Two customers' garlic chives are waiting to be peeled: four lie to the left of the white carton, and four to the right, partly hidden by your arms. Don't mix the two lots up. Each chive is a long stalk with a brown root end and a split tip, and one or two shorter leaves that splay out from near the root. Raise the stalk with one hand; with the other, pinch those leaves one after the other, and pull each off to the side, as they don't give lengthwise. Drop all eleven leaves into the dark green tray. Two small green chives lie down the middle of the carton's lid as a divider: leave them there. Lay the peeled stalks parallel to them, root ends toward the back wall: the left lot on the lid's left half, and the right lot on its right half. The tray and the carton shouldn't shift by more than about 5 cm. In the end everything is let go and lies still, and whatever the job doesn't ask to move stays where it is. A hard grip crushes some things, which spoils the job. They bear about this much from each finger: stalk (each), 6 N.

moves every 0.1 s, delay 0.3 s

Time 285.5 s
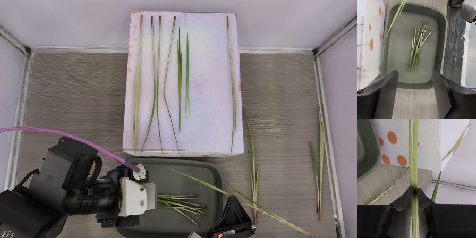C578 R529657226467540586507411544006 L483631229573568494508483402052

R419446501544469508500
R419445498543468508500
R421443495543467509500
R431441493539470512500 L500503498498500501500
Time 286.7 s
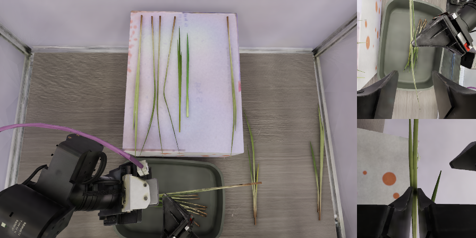C578 R493655226426509567482402494006 L483638229571570490508478403052

R505460501507502517500 L500506492
R505464501506501516500 L501505493
R504468500505501514500 L501504494
R504473500504501512500 L501505494
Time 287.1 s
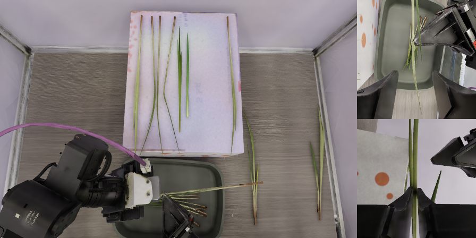C578 R493651226426503567486402489006 L483640229571570491509478403052

R503478499503501510500 L501505494
R502483500502501507500 L501505493
R502489500501500505500 L501503494
R501494501 L501501495
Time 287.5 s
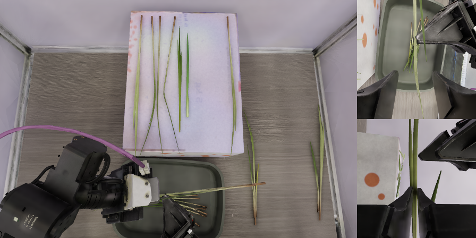C578 R493646227426495567494401486006 L483641229571570492509479403052

R500497500 L500500498
hold
R498501500
R498501500
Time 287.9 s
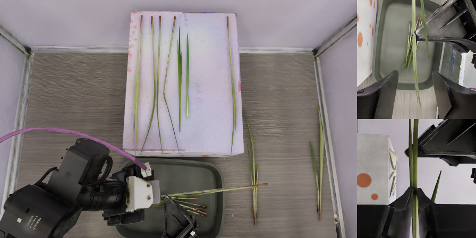C578 R494643227427491567498401485006 L483641227571570490509478403052

R498501500
R498501500
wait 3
R499503500
R500503500
R500503500
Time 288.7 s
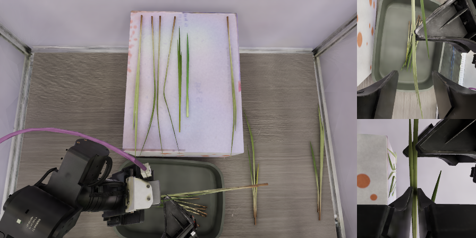C578 R494642227427491567499401485006 L483641227571570490509478403052

R500503500 L501501501500493501460
R500502500 L502501502499486503460
L502500502500487503466
L503495503502490501492
L502495504502494500500
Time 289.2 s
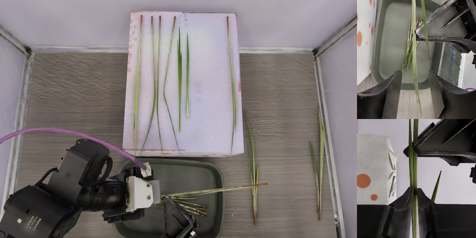C578 R494643227427491567498401485006 L483643227570571492513476404013

L502496503501497499500
L502496504
L502496504
L502496504502499499506
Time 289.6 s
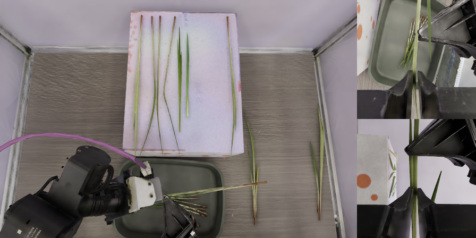C578 R493643227427491567498401486006 L483642227569572497520476405006

L502496504
L502497503
L501497503
L501497503
